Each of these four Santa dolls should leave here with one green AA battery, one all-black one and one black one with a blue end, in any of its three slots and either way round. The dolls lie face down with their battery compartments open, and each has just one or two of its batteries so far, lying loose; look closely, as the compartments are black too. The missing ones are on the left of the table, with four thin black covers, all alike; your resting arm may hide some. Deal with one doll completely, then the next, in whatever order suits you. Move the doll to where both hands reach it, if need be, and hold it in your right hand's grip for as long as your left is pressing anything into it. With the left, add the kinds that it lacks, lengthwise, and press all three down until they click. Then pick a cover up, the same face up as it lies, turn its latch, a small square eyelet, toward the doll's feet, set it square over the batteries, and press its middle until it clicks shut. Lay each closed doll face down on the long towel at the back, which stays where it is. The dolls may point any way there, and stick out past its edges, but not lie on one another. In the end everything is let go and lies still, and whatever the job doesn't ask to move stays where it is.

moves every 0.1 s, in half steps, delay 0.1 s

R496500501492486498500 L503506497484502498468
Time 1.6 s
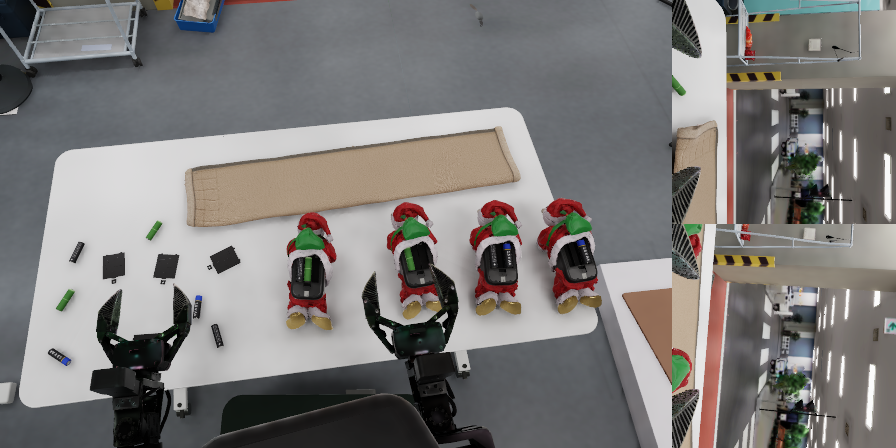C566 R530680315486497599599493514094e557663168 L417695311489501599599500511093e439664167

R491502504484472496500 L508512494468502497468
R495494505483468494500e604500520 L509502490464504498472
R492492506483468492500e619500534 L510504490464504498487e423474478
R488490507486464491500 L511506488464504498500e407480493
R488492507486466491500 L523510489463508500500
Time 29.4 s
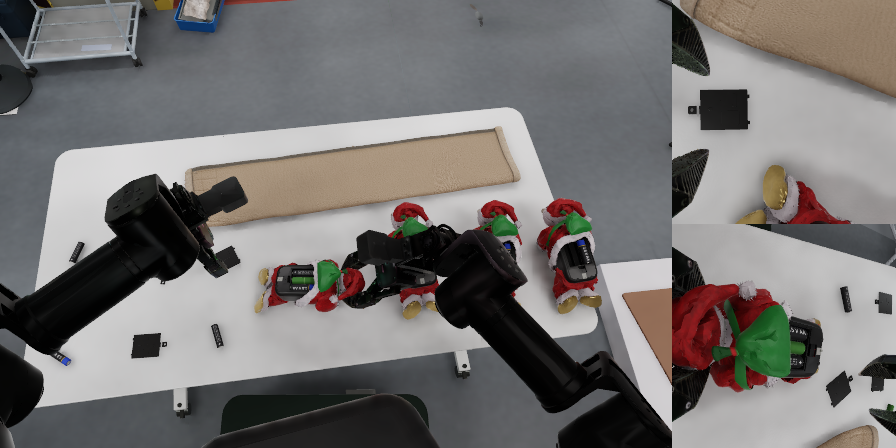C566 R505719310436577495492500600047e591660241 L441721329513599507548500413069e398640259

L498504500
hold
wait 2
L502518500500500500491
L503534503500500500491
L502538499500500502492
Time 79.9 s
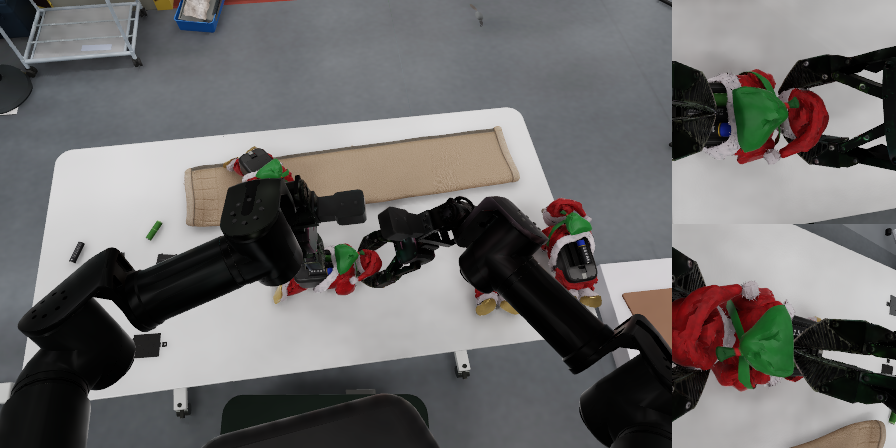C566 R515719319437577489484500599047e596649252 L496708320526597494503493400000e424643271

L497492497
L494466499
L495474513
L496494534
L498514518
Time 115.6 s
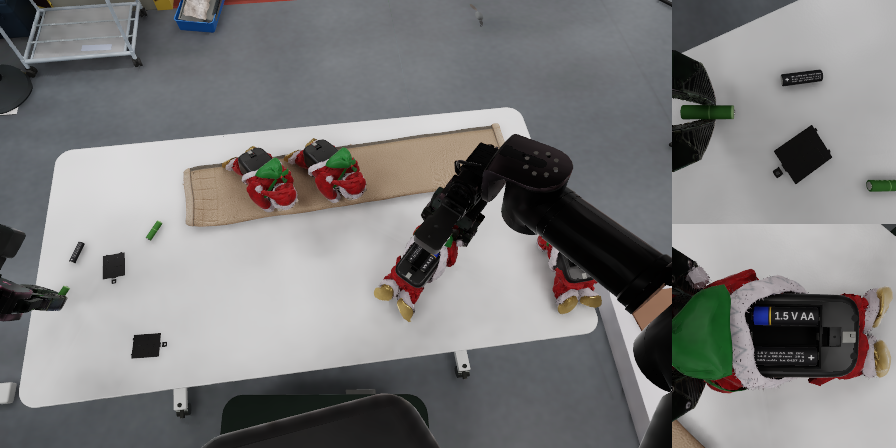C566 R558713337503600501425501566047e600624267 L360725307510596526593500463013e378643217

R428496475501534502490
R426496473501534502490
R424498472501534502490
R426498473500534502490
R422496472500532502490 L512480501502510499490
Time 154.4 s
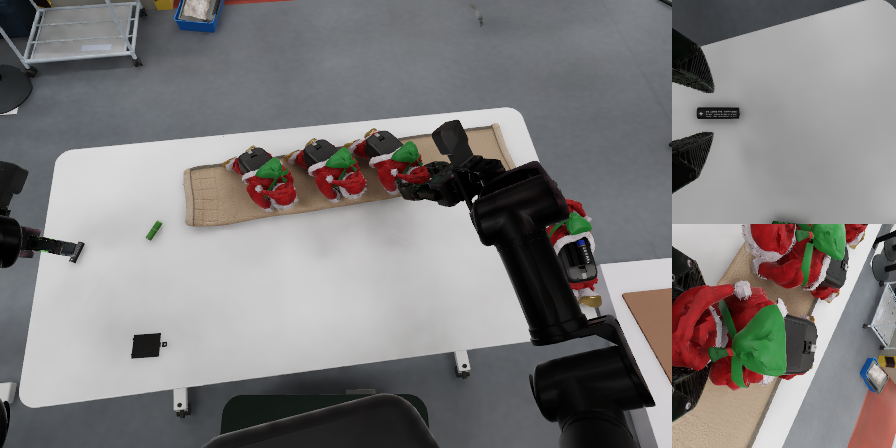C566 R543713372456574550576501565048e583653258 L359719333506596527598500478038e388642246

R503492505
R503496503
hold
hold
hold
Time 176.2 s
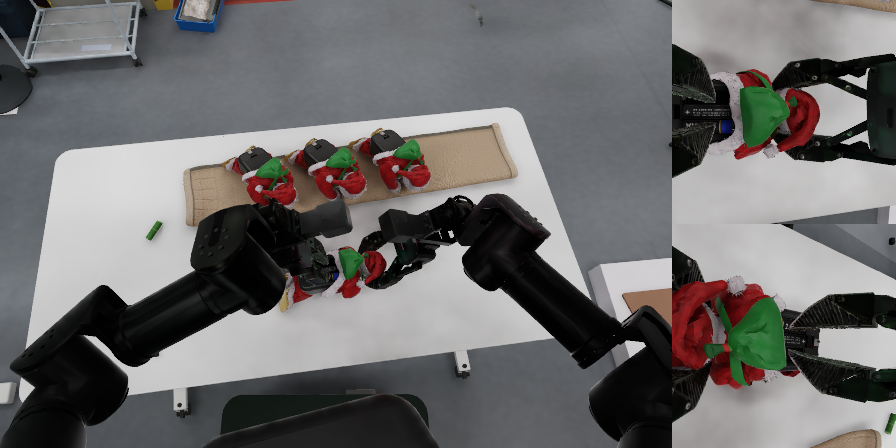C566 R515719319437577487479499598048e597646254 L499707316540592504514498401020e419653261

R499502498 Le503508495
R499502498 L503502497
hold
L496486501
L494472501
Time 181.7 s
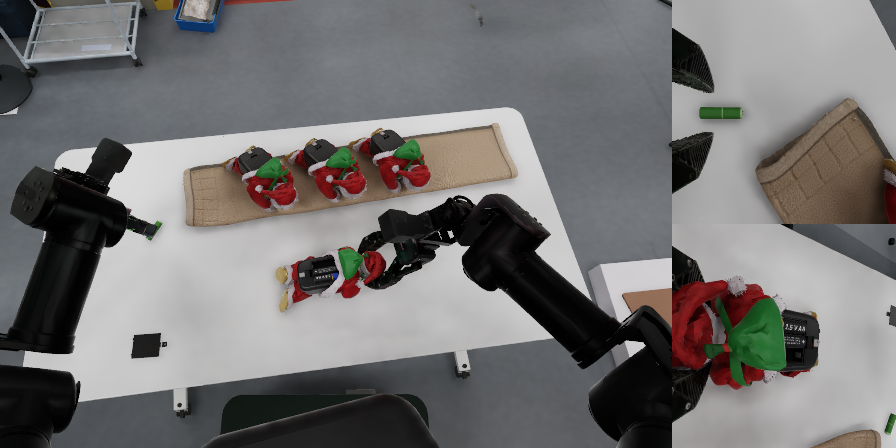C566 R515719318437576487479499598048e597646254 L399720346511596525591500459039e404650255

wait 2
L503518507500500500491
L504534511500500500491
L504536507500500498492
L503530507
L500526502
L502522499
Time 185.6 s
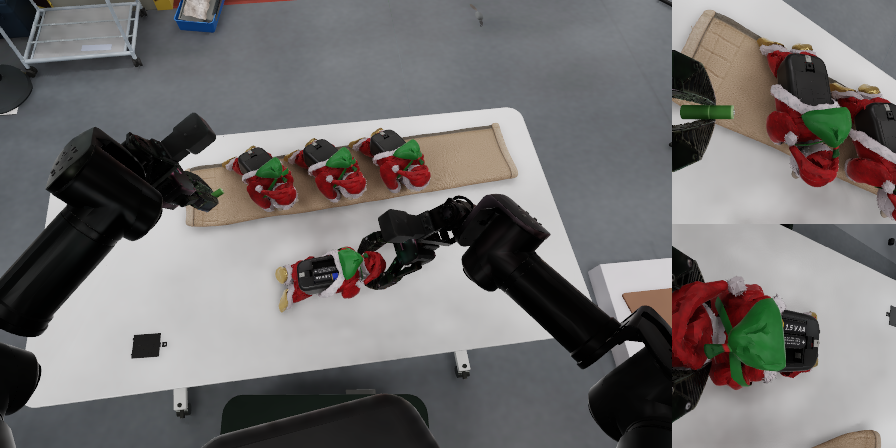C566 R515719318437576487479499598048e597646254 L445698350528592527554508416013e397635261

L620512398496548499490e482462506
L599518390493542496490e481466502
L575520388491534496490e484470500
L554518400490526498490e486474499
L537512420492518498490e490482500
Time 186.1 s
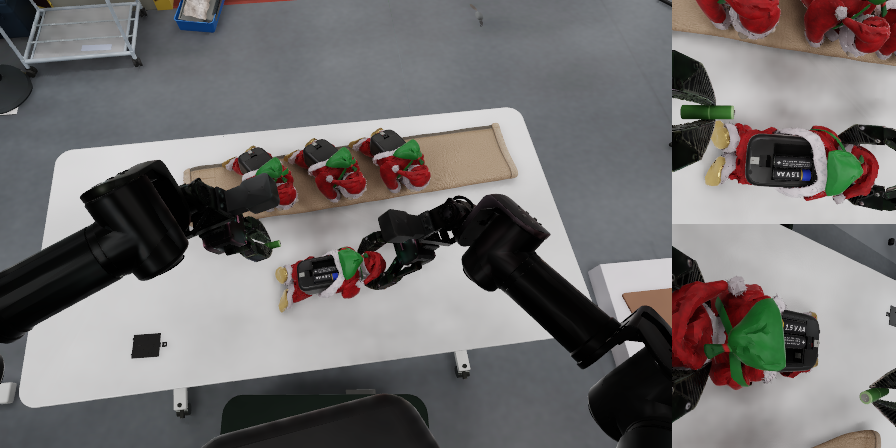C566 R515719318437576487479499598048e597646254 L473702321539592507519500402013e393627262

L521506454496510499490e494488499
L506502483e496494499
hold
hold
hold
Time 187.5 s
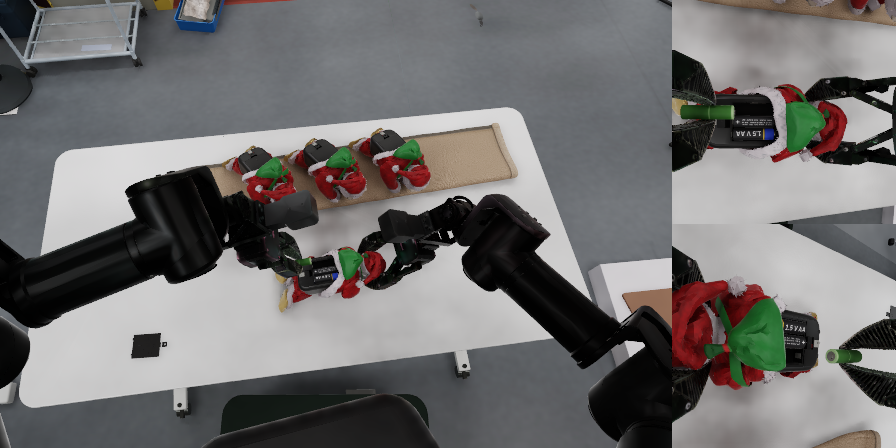C566 R515719318437576487479499598048e597646254 L488701318540592504514498401013e401627269

L542512514
L543516508500502500490
L532520505
L522520503
L518516500
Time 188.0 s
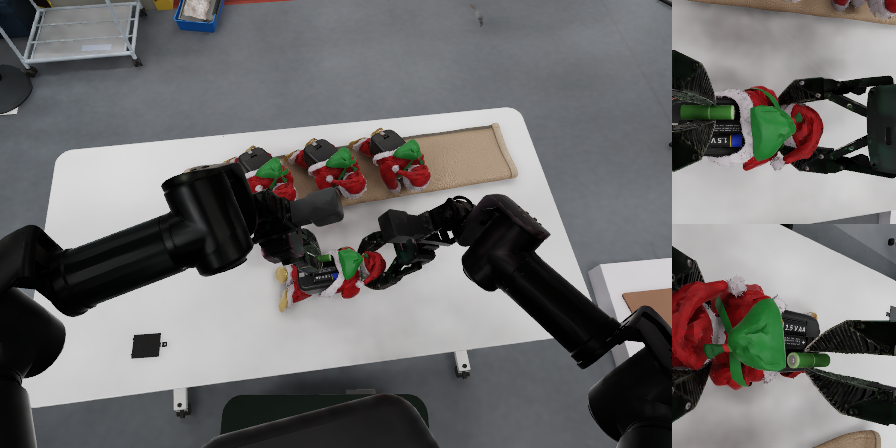C566 R515719318437576487479499598048e597646254 L496704320540592504514498401013e409629273

L510514500
L508512500
L504508499500500500514
L504504499500500500506
L502502500500500500505
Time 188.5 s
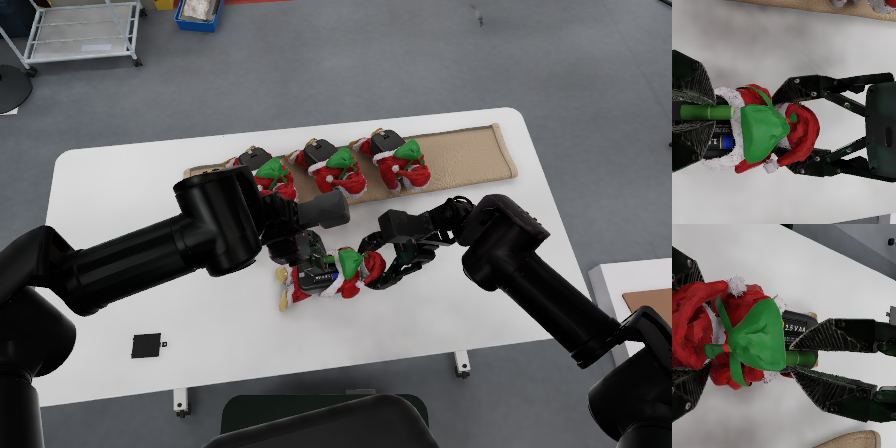C566 R515719318437576487479499598048e597646254 L498706321540592504514498401017e411630273

hold
hold
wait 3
L500492498
L498482500
L500486492498500508480
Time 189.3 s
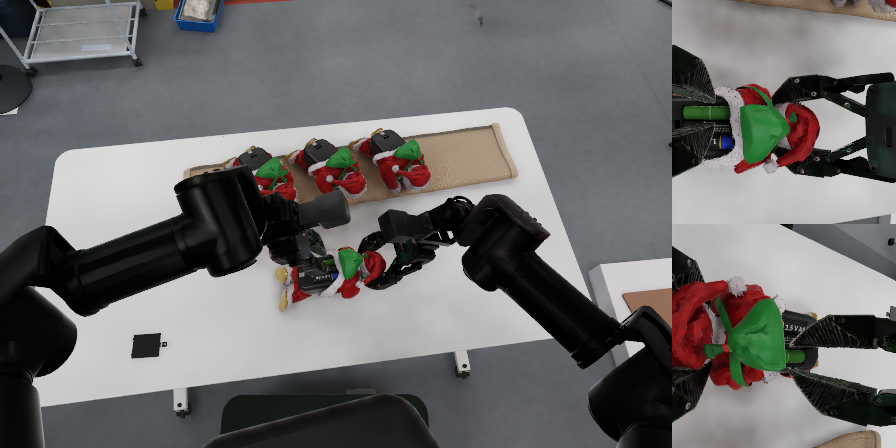C566 R515719318437576487479499598048e597646254 L498706320540592504514498401020e411630273

L499494487499500514480
L508498483499502514487
L503500486499502514500
L503500488499502514500
L503502488499500514500e530476519
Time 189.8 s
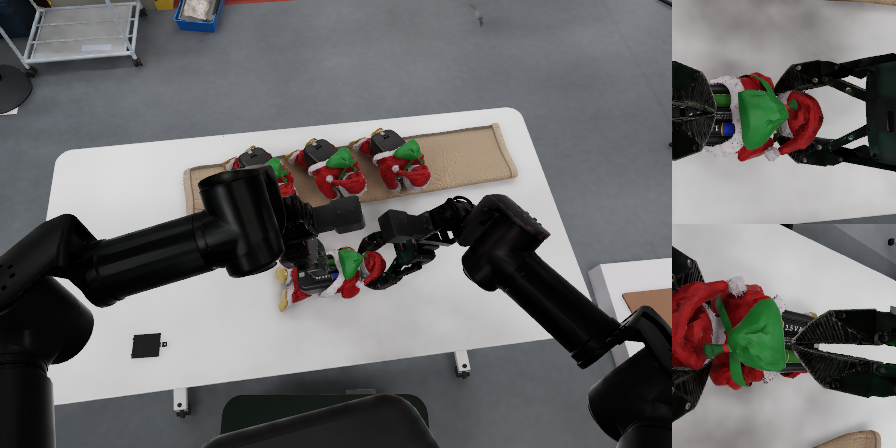C566 R515719318437576487479499598048e597646254 L498705317528596502513498401000e417628277

L502500490500500510500e523476516
L498496501501500506500
L496498501
hold
hold
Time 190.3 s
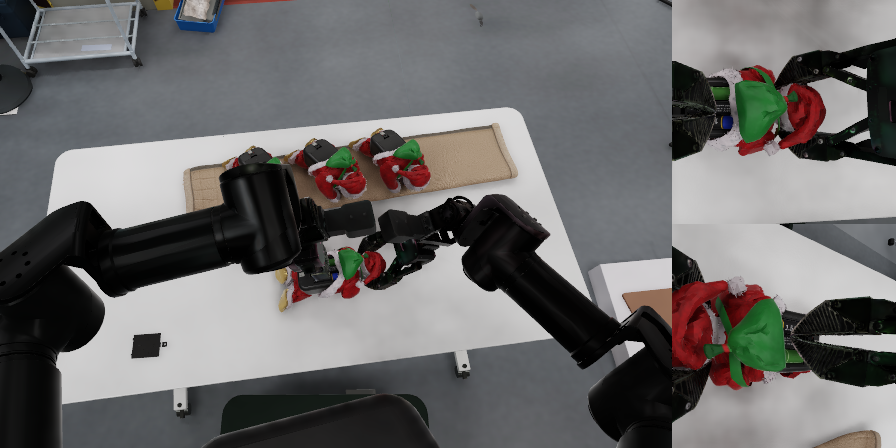C566 R515719318437576487479499598048e597646254 L499705315523597502513498401000e421625279

hold
L499510504
L500520510
L502522509
L502522500
L500522498
L502524499e501494502
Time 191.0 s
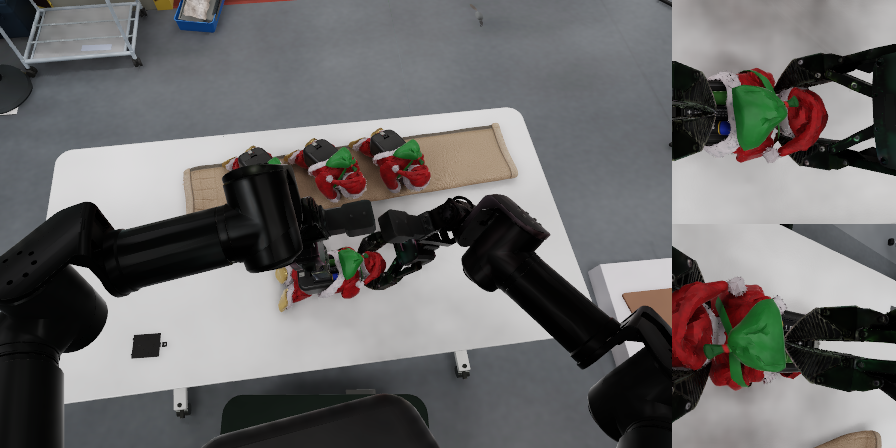C566 R515719318437576487479499598048e597646254 L499708317524597501514498401000e421625279

L498494500e496476507
L494468499
L493474513
L496490534
L495514521
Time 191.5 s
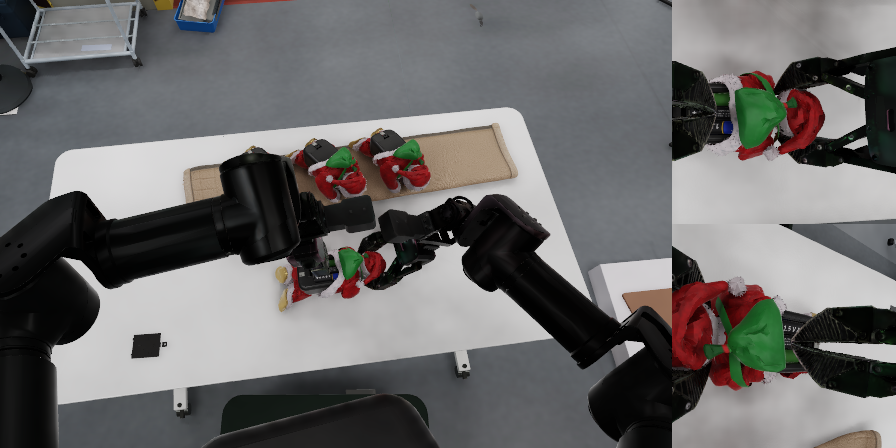C566 R515719318437576487479499598048e597646254 L498705319523597501513498401000e421621280

L501522502
L505522495e504498501
L503522497e503496503
L500516502
L501520502
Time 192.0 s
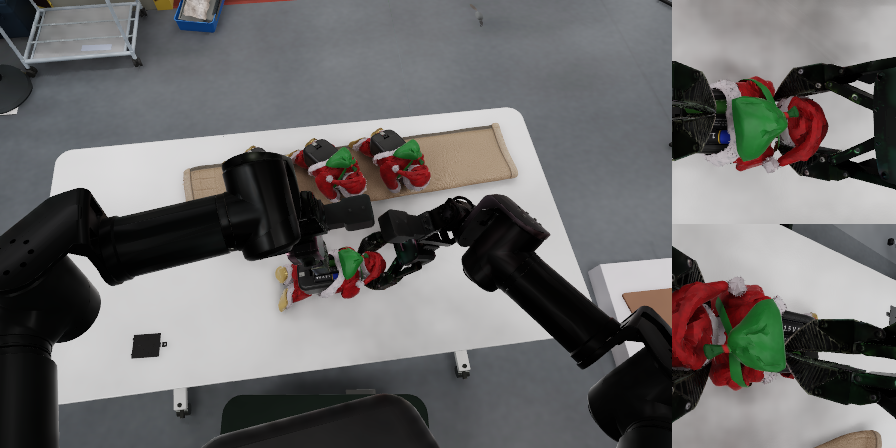C566 R515719318437576487479500598048e597646254 L498708319524597501514497401000e422620281

L498494501
L494468501
L498474475
L505486460
L509502451e491504496
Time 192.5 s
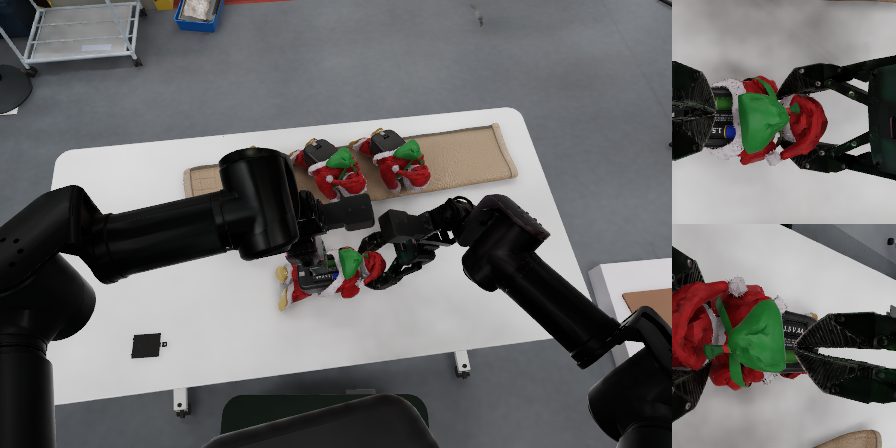C566 R515719318437576487479499598048e597646254 L498705315523597502514499401000e421619281

L506512483e498492501
L499518514
L497514514
L501512502
L501516502
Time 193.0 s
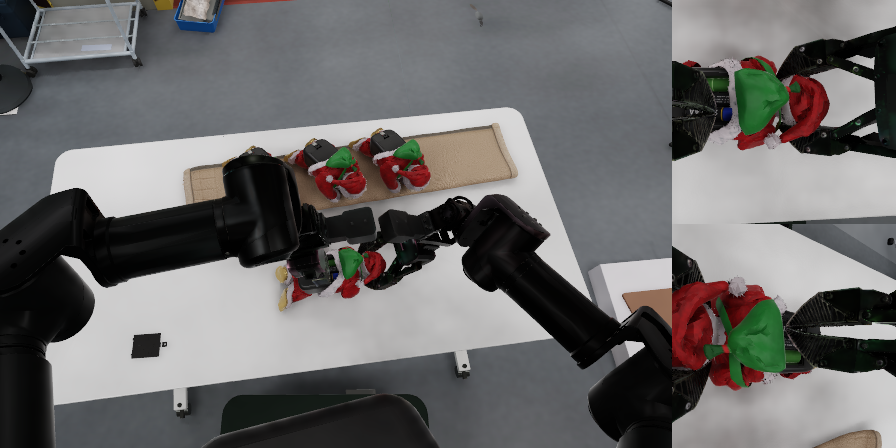C566 R515719318437576487479499598048e597646254 L499708314523597501514498401000e421619281

L502512500
L502516499e503490503
L502520499e503492503
L500510500
L500502498
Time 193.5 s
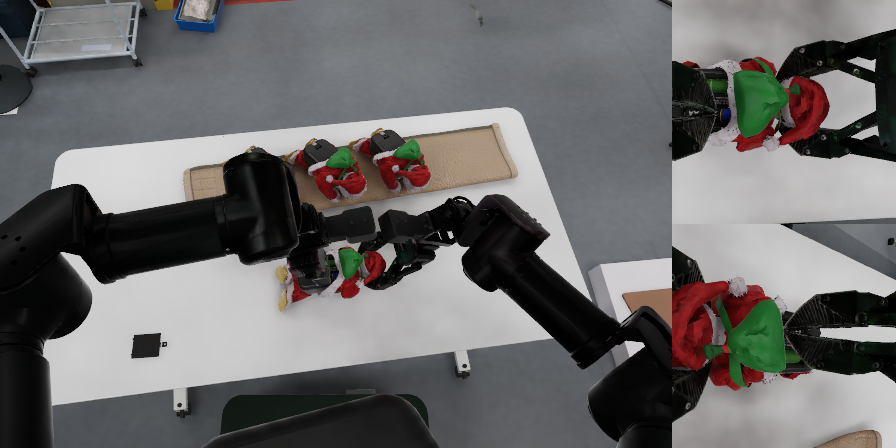C566 R515719318437576487479499598048e597646254 L499708314523597501514498401000e421617281

hold
hold
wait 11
L494498499502518500540
L486492497501534502540
L473488492499540504540
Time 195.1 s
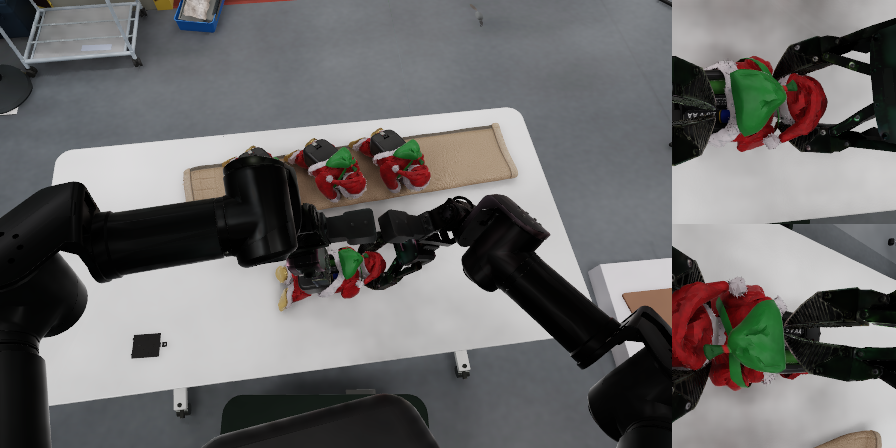C566 R515719318437576487479499598048e597646254 L499708313524597499502498400025e419614281

L467488492501540504540
L458488494503538503532
L457490490501540502521
L451494489501540504509
L449496488501538504500
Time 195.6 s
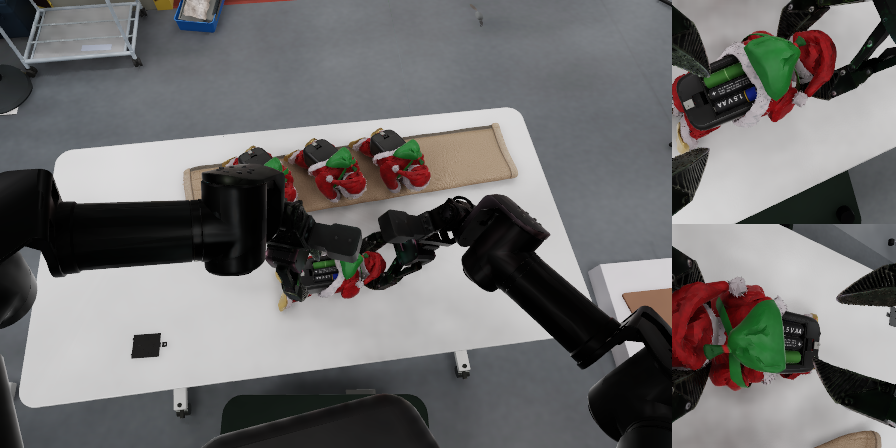C566 R515719318437576487479499598048e597646254 L491705311520598492469499405067e413605280

L448498486501538502500
L450500486501538502500
L450502484501538502500
L450502484501538502500
L450502484500538502500
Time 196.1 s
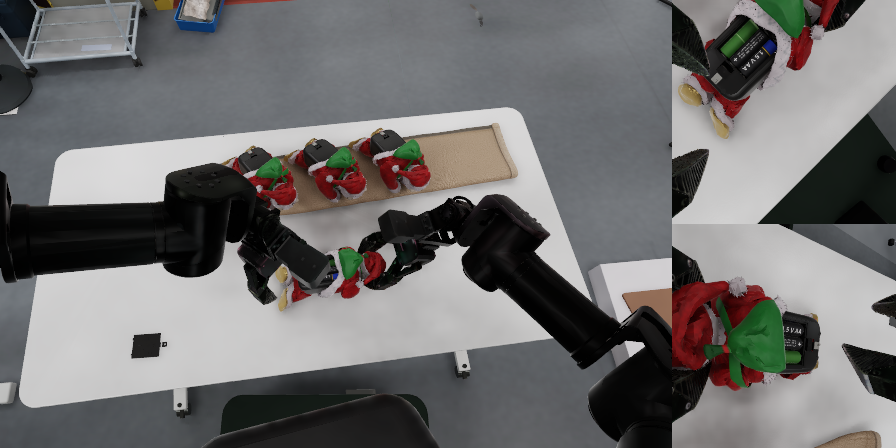C566 R515719318437576487479499598048e597646254 L478705307514598487434499425069e405599276

L452502485500538502500
L451504489501538502500
L449506488502538500500
L450506486502536500500
L450506486501536502500
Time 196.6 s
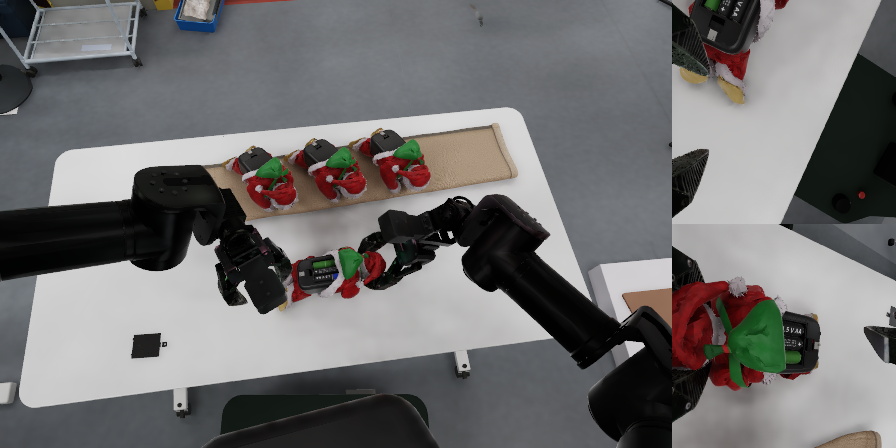C566 R515719318437576487479499598048e597646254 L466706303508598484412499453069e400598273

L454506487502538500500
L451506489502538500500
L452506487502538500500
L454506487502538500500
L456508488502536500500
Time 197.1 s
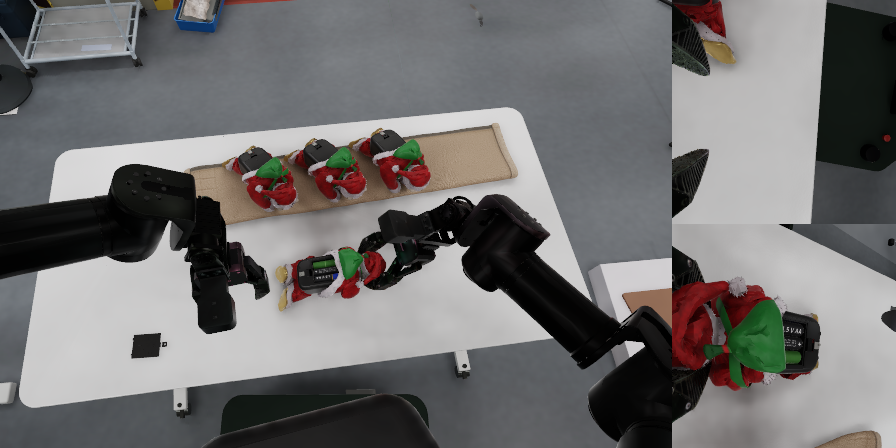C566 R515719318437576487479499598048e597646254 L456708300502599484401499485069e397597271

L456508488502536500500e486506489
L454508485502538499500e484506488
L458508486500538498500
L458508486500538500500
L458508488502538499500
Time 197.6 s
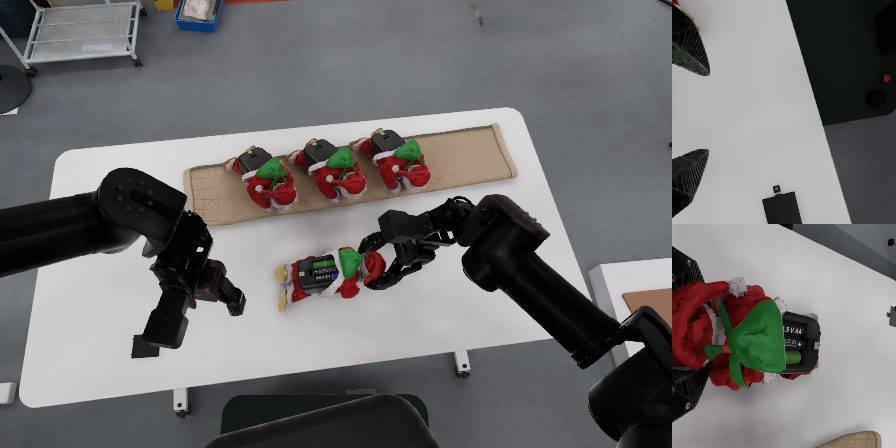C566 R515719318437576487479499598048e597646254 L444710296496599487402499521069e394597269

L457508484502538499500
L459508482500538498500
L463508483500538498500
L463510483500538498500
L462510479500538498500
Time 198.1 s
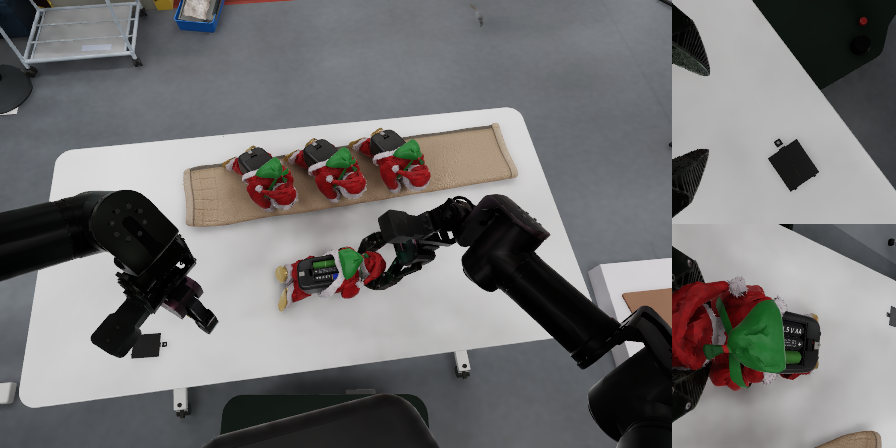C566 R515719318437576487479499598048e597646254 L432713293493599491416499554069e390598266

L461510481501538496500
L464510479501538496500
L464510479500538498500
L462512477499540498500
L462514477499540498500
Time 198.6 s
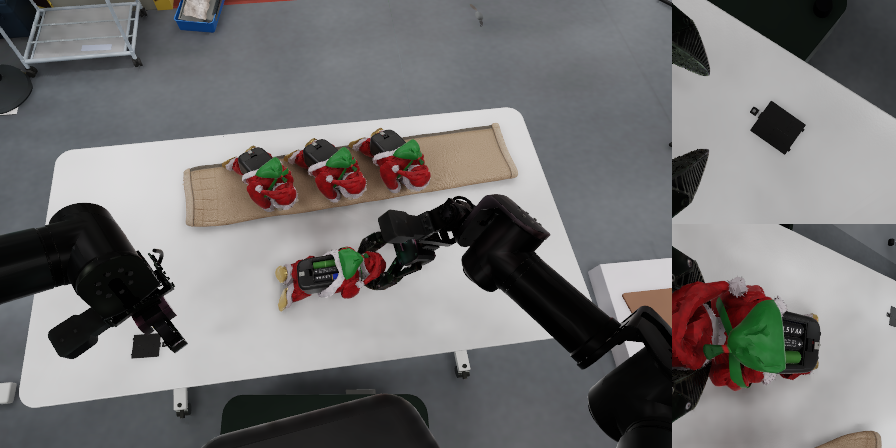C566 R515719318437576487479499598048e597646254 L420716289492600496444499583069e383599258

L462514477499538498500
L466512478499534498500
L478508481499522498500
L483508484500520498500
L482508490500522498500
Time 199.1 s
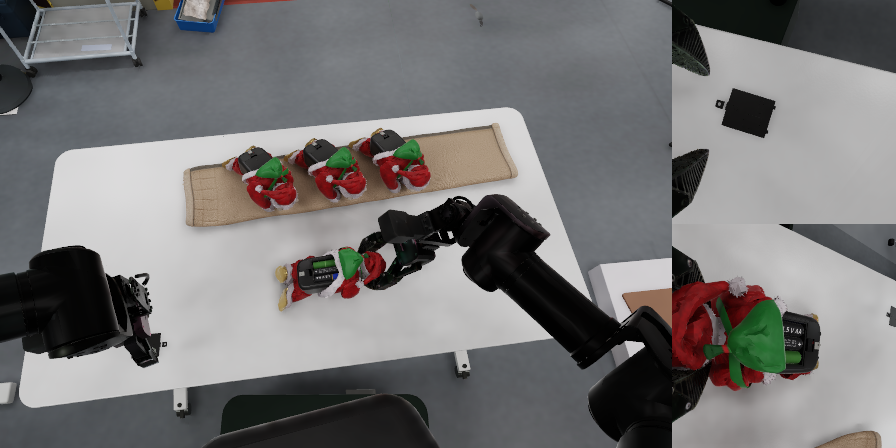C566 R515719318437576487479499598048e597646254 L413719286492600499469499595069e378598251

L483508486498520500500
L488506491498514500500
L492506492498514500500
L489508493500518498500
L490508491500518498500
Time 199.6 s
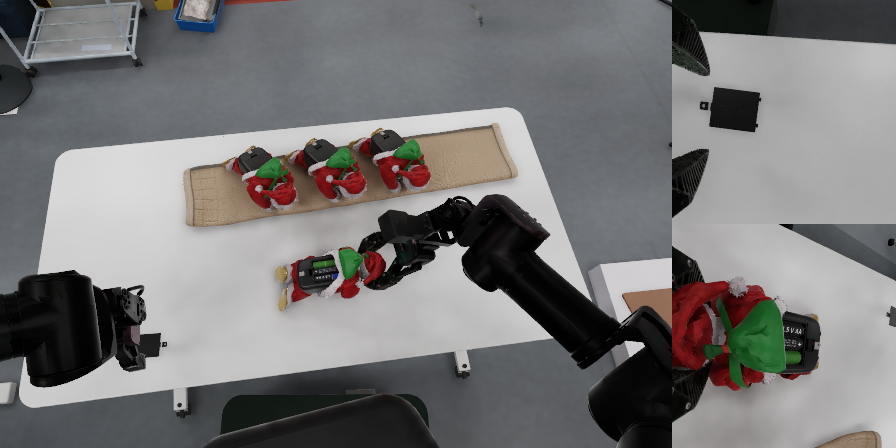C566 R515719318437576487479499598048e597646254 L409721285493600500485499599069e376596247

L488510489498516500500
L494506492498512500500
L495502495
hold
hold
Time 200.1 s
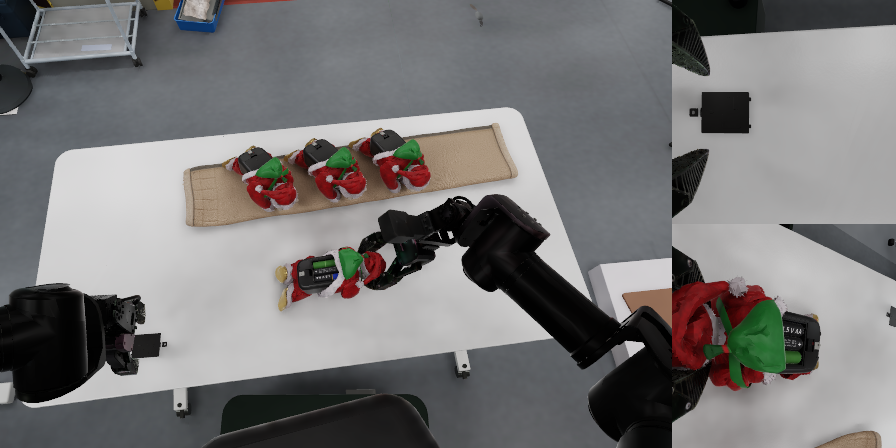C566 R515719318437576487479499598048e597646254 L408722283493600499493500600069e375596246

hold
L500516500500500500491
L500532500500500500491
L499536498500500500492
L500532498
L500526498
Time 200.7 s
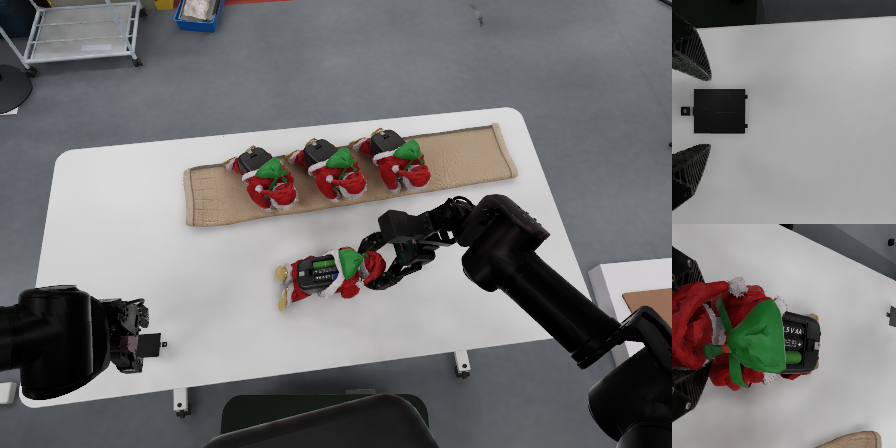C566 R515719318437576487479499598048e597646254 L408728284493600500493500600060e376598248

L500520498
L500516498
L500514500
L500510500
L500508500
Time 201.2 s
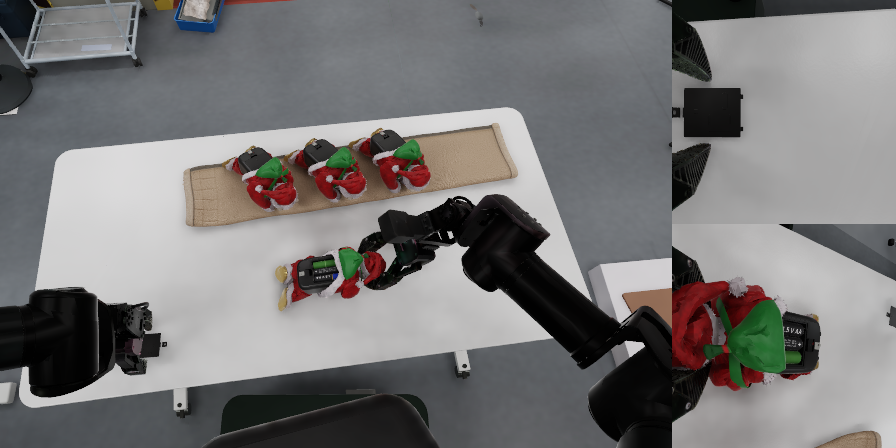C566 R515719318437576487479499598048e597646254 L407732283493600500493500600059e377600250

L502504500500500500476
L502502500500500500476
L501500502500500500481
L498500500500500500490
L500498500500500500490
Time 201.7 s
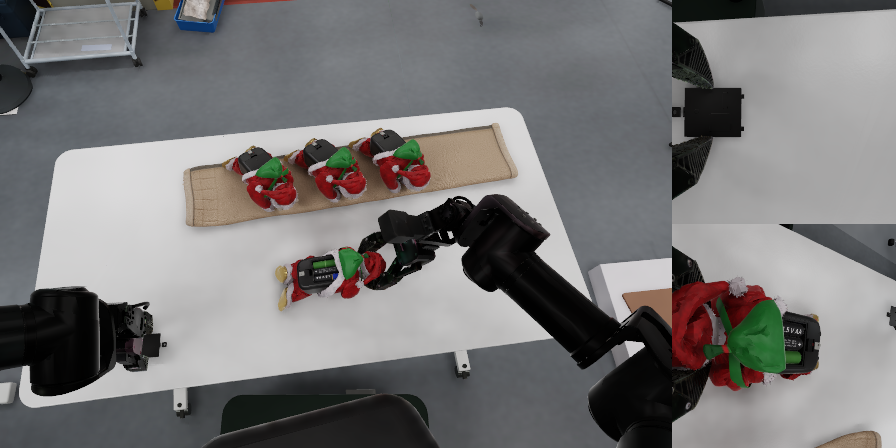C566 R515719318437576487479499598048e597646254 L408732283493600499493500600046e377600250

L499498498500500500490
hold
hold
L500480500
L500460500
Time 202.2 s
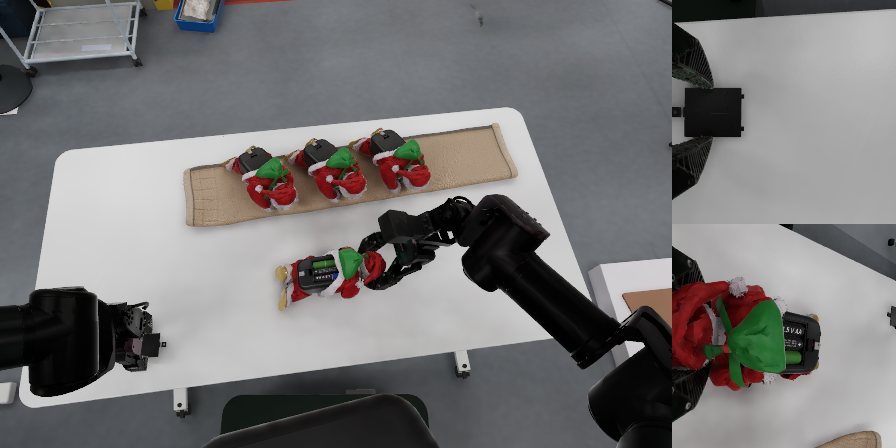C566 R515719318437576487479499598048e597646254 L408731283493600499493500600046e377599250

L501470504
L501490502
hold
hold
hold
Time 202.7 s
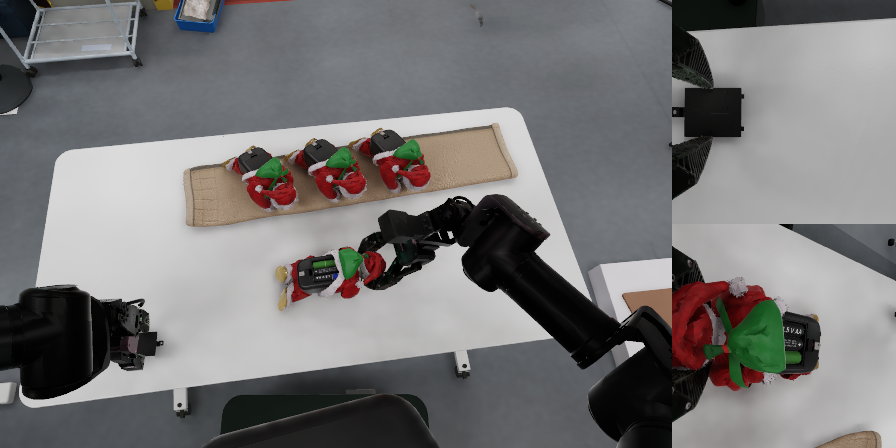C566 R515719318437576487479499598048e597646254 L408727283493600499493500600046e376597248

hold
L500492500500484500490
L500484500500466502490
L506478508501462502490
L509478512502462500490
L513476513502462500490
L515474516501462502490
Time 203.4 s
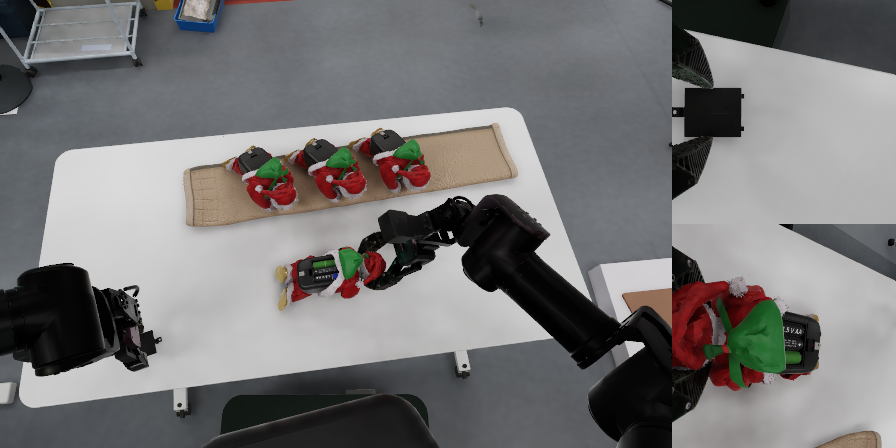C566 R515719318437576487479499598048e597646254 L409722282493600496464501593046e376598248

L522472519501462502490
L526474522501462502490
L528476523502462500490
L528478523502462500490
L528478523500462502490
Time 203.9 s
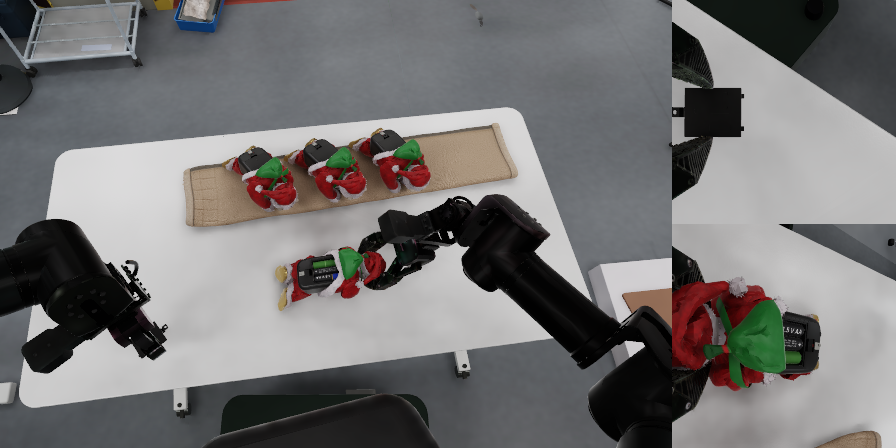C566 R515719318437576487479499598048e597646254 L416715285493600493430500572046e379599253

L530480523500462502490
L531484524501460502490
L530486521500460502490
L528486521500462502490
L528486523500462502490
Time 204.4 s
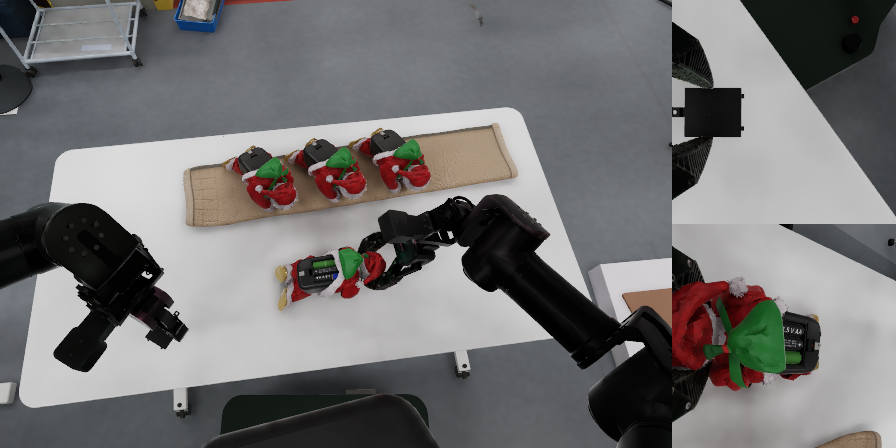C566 R515719318437576487479499598048e597646254 L423711289495599490411500545046e382599257

L530488519500462502490
L530490521500460502490
L533490518500460502490
L530490519500462502490
L533490516500462500490
